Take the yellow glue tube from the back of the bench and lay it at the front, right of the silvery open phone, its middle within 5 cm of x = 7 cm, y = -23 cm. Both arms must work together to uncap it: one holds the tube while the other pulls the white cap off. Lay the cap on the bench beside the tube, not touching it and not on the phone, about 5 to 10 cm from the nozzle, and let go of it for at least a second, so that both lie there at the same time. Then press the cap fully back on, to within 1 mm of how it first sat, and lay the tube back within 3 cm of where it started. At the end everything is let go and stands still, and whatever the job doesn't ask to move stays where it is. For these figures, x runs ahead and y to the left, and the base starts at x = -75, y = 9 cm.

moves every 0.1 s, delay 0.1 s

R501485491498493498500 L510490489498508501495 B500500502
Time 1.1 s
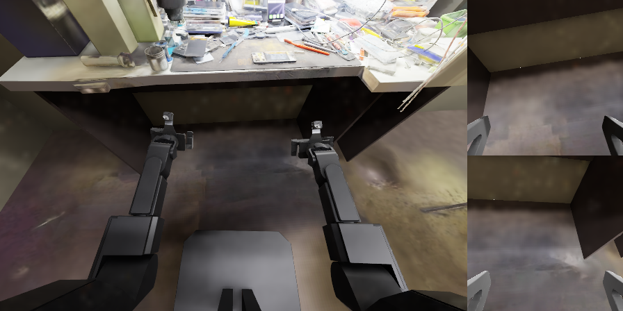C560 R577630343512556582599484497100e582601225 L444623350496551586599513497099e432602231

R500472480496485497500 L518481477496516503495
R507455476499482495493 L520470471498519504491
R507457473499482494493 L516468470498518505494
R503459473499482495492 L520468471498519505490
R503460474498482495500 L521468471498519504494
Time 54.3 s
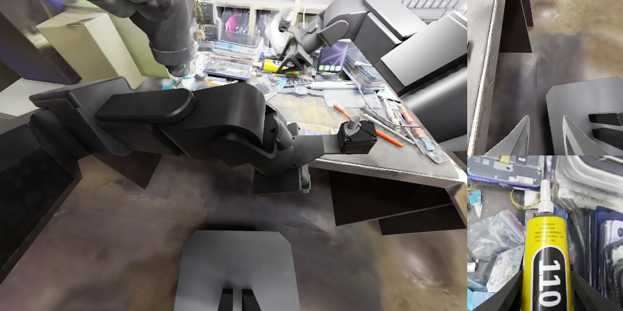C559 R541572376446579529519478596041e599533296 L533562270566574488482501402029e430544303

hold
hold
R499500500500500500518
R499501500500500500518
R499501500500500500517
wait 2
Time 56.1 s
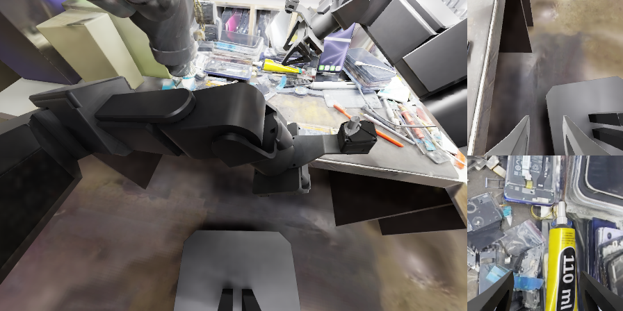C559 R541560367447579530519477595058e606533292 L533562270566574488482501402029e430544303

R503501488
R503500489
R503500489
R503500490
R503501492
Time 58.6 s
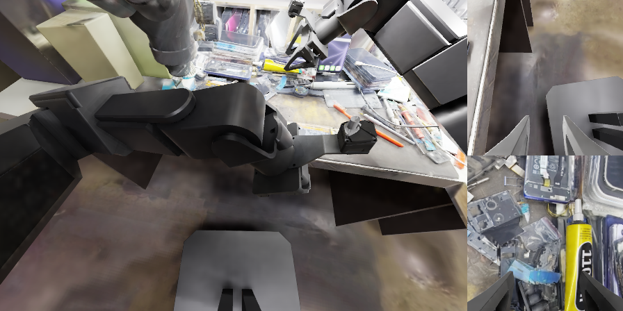C559 R541560362447579530519477595058e610535289 L533562270566574488482501402029e430544303

done
